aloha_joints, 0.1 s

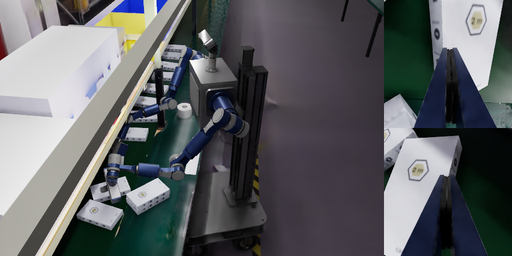R joints -60 117 85 -54 5 51 -10, 642 92 74, 48 51 -72, 42 -85 -33, 0. L joints -128 -92 95 -65 -35 93 -21, 619 242 68, 10 -55 -83, 16 -81 56, 0. Torso joints 513. Base. Camera 487 1545 1305, -17 -81 -56, -98 21 0
[-2.237, -1.599, 1.657, -1.141, -0.604, 1.616, -0.367, 0.00, -1.051, 2.038, 1.490, -0.948, 0.082, 0.887, -0.168, 0.00, 0.513, 0.000, 0.000, 0.000]

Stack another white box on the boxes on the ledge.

[-2.237, -1.599, 1.657, -1.141, -0.604, 1.616, -0.367, 0.00, -1.051, 2.038, 1.490, -0.948, 0.082, 0.887, -0.168, 0.00, 0.513, 0.000, -0.003, 0.014]
